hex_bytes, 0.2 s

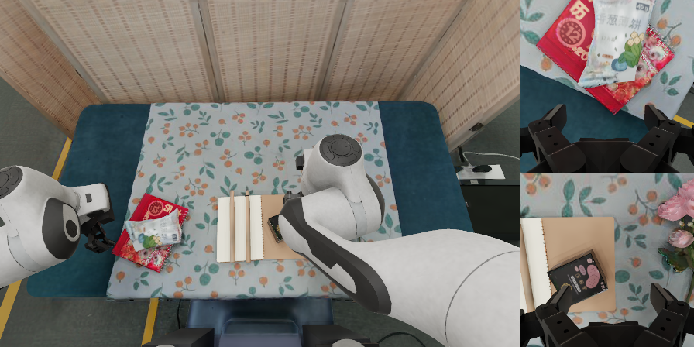R 126 721 220, -1 100 0, 100 1 4, 85. L -424 726 161, 0 100 0, 39 0 -92, 85. Camera 878, -1 91 41, 100 1 0

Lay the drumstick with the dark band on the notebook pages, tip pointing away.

7F7ABF783800800800000800800800800800800009
